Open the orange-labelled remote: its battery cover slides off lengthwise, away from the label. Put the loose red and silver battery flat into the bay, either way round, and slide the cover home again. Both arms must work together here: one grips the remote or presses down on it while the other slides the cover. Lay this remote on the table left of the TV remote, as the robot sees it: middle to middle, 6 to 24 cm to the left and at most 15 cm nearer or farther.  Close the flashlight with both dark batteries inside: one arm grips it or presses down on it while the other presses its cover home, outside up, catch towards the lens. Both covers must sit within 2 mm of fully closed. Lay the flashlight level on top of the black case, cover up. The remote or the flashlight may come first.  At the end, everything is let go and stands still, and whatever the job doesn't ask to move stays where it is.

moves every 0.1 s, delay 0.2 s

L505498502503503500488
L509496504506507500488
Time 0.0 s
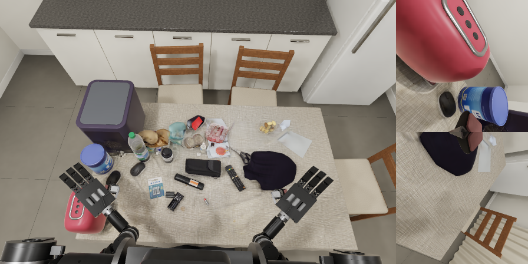C562 R617775314502533594600500498117e617772206 L377779321503536593600499498122e372773218

L510495504507508500500
L510495503508508500500
L510495503507508500500
L510495503506508500500
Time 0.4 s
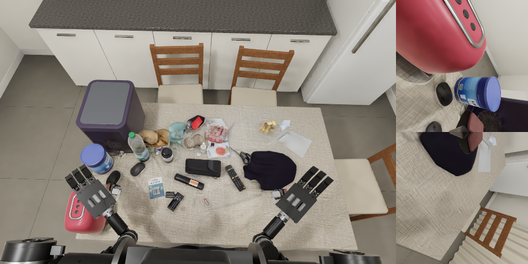C562 R617775314502533594600500498117e617772206 L381777322511528595599499489110e369772217

L510495504507508500500
L511495504508508500500
L506497502505505500500
L506498502504505501500
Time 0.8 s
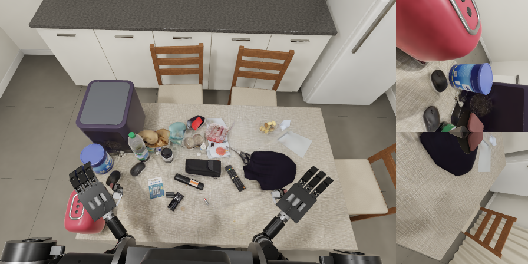C562 R617775314502533594600500498117e617772206 L386774324525514596597500475110e362771217

L511496503506508501500
L512496503507508501500
L507498502504505501500e500499495
L508498502504505501500e501499493
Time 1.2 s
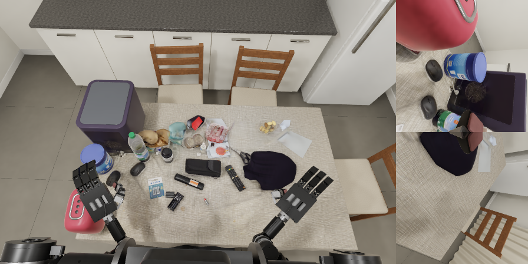C562 R617775314502533594600500498117e617772206 L391773325535506594594503465110e359770218

L511498501506507501500
L512498502506508503500
L508498501504506502500
L509498501504505502500e502499493
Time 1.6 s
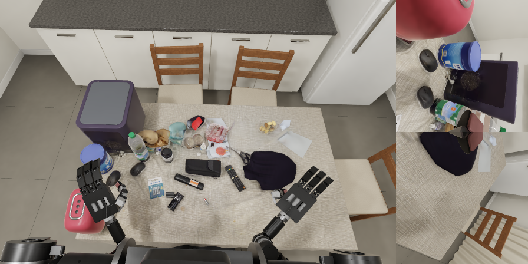C562 R617775314502533594600500498117e617772206 L395772326544499590589507456110e357770217

L512498502506507503500e504500492
L512500501506508503500
L509499500504506502500
L509499500504505503500
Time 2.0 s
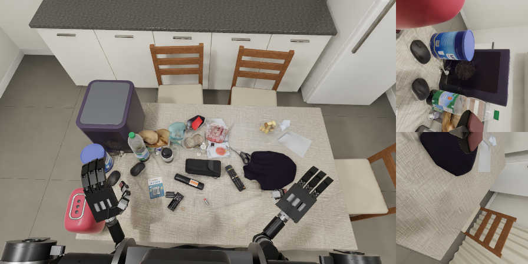C562 R617775314502533594600500498117e617772206 L400770327554493584584514447110e357770216

L512500501505507504500e503500495
L513500501504508504500e504500493
L509501500503505503500
L510501500503506504500
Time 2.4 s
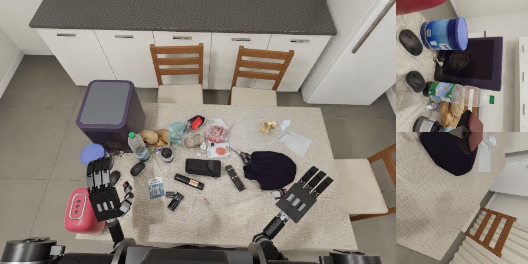C562 R617775314502533594600500498117e617772206 L405770327563489577577522440110e356770217

L513502500503507505500
L513502500504507505500e504500496
L512501500504507504500e507500493
L510504499502505505500
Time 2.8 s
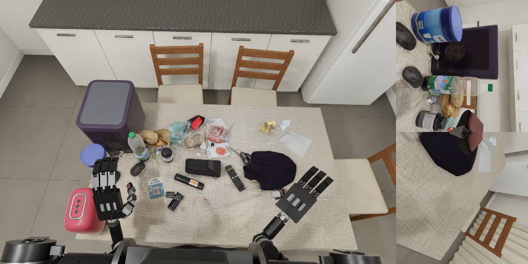C562 R617775314502533594600500498117e617772206 L411770326571489569569530434110e354769218

L512504499501506506500
L512503499502507506500
L511503499502506505500e501500497
L511504499501506505500e503499493
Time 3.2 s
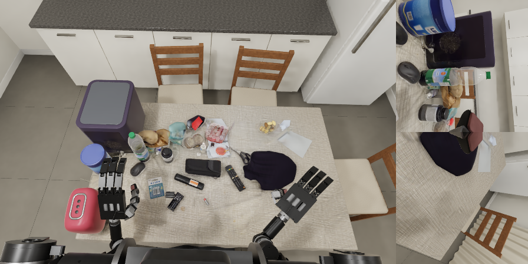C562 R617775314502533594600500498117e617772206 L415772326578492563561536429110e354769218

L510506498500506506500
L511506498500506507500
L512506498500506506500
L511506498498506506500e499498494
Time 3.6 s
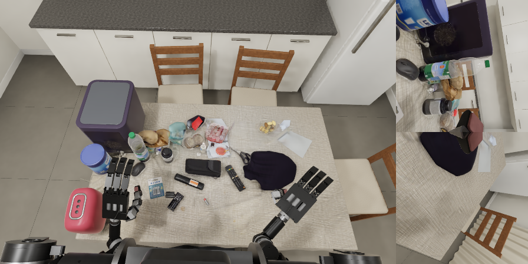C562 R617775314502533594600500498117e617772206 L421774325585499553548543424110e353769217

L510507498498506507500e499498491
L509508497498505506500
L510508497498505506500
L509508497497505506500
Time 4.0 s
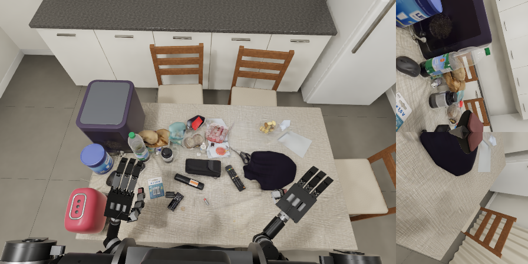C562 R617775314502533594600500498117e617772206 L426777324589508545536546419110e351768216

L509508498495505506500
L509508497495505507500
L507507497497504506500
L507508497496504505500e496497495
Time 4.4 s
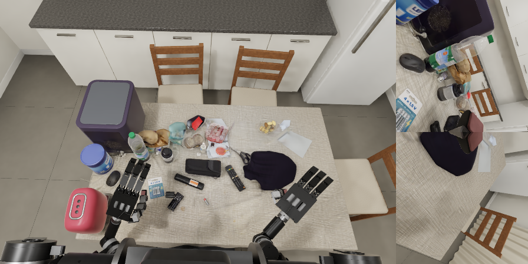C562 R617775314502533594600500498117e617772206 L431781323591520537525544414110e347766216

L508510497494504506500e495496494
L507510497493504506500
L506507497494504505500
L505507497494503505500
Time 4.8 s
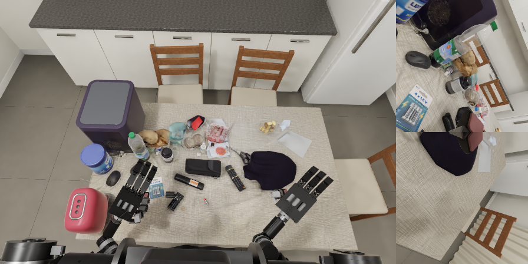C562 R617775314502533594600500498117e617772206 L434785321591531529515539409110e344765215

L506510497493503505500
L506510497492503506500
L504506498495502504500
L504506497494502503500
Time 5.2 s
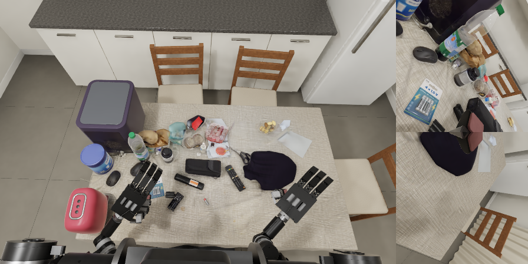C562 R617775314502533594600500498117e617772206 L437789320589540521508532406110e342763215

L506511496490503505500
L505510496490502506500
L504510497490502506500
L504510496489502505500
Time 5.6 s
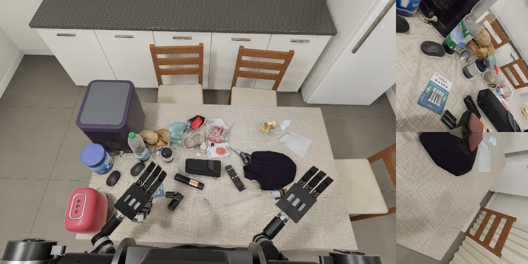C562 R617775314502533594600500498117e617772206 L439793318585551511501519402110e341762214

L504509497490501505500
L504509497490501505500
L505510496489502505500
L504508497490501504500
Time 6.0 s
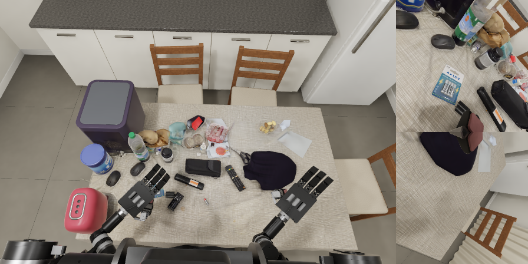C562 R617775314502533594600500498117e617772206 L441799317580560500498503400110e343763212

L503508497490500504500
L503509496488500505500
L503506498490500504500
L503505499492500504500
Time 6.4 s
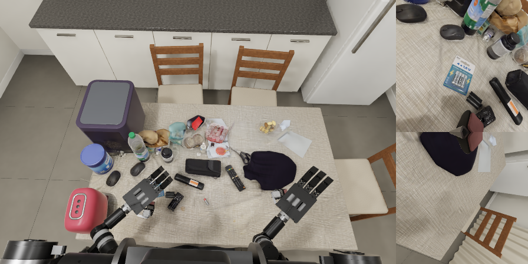C562 R617775314502533594600500498117e617772206 L442803315575565487497485401110e349766212

L502507498490499504500
L502506498490499504500
L502503499495500503500
L502502499496499502500e517504502
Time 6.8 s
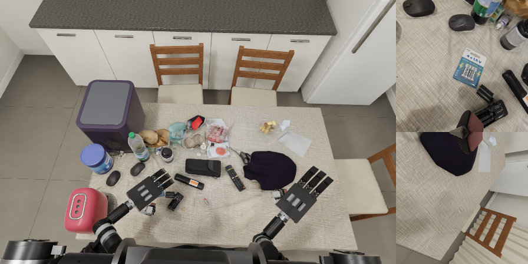C562 R617775314502533594600500498117e617772206 L443807313570568477499469405110e357769214

L501505498493499503500e521505503
L502504498493499502500
L502503499494499502500
L502504499495500502500
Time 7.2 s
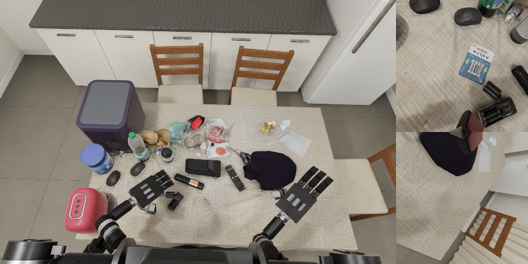C562 R617775314502533594600500498117e617772206 L444809312567569472502461408110e365771216

L502503500495500502500
L501503499495500502500e516503505
L501502500496500502500e516502503
L502502499496499501500
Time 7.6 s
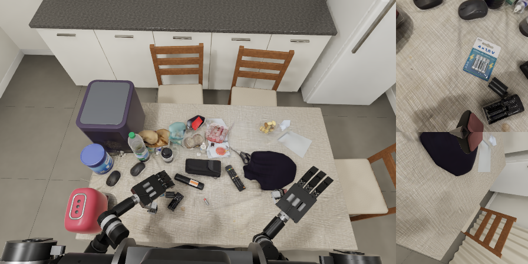C562 R617775314502533594600500498117e617772206 L444811312564569466504453412110e370772219

L501502500497499501500
L501502499497500501500
L501501499498500501500
L500501500498500501500
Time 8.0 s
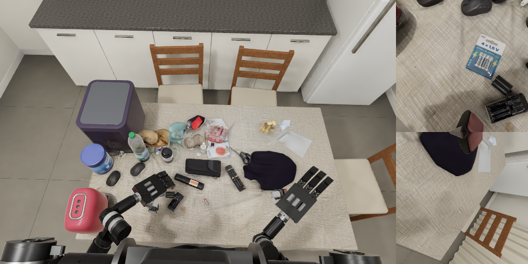C562 R617775314502533594600500498117e617772206 L444812311563568463506448415110e375773221

L500502500498500501500
L501502500498499501500e512501501
L501502499497500501500e513501502
L502501499497500501500
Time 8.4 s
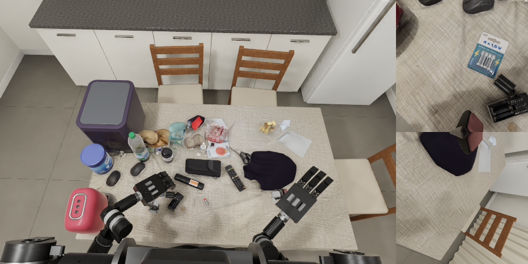C562 R617775314502533594600500498117e617772206 L444813311562568461507445416110e377773223

L501501500498499501500
L501502499497500501500
L501502499497500501500
L501501500498500501500
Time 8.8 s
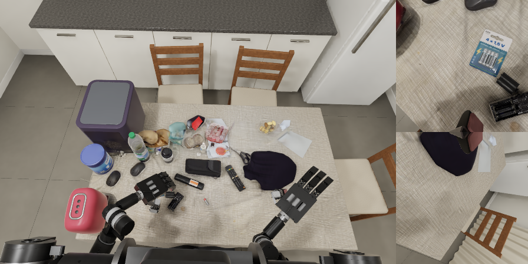C562 R617775314502533594600500498117e617772206 L445814310560568458508442419110e381774224

hold
hold
hold
hold
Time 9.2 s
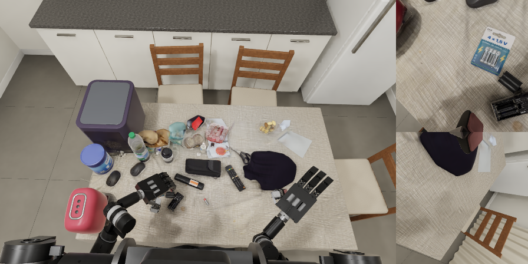C562 R617775314502533594600500498117e617772206 L445814310560567456509440421110e381774227

hold
L497501502499506500500
L495501505499512500500
L492500508499515500500
L492500508498517500500
L491500510499517500500
L491500509499518500500
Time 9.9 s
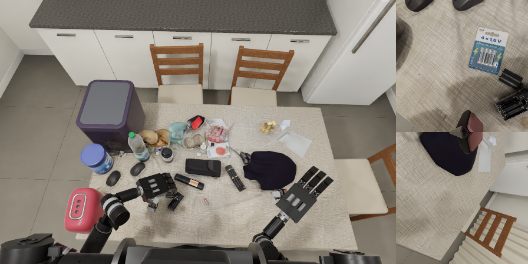C562 R617775314502533594600500498117e617772206 L443815312550566443493438422110e373773238

L492500509498518500500
L492500509498517500500
L492500509498517500500
L492500509498517499500
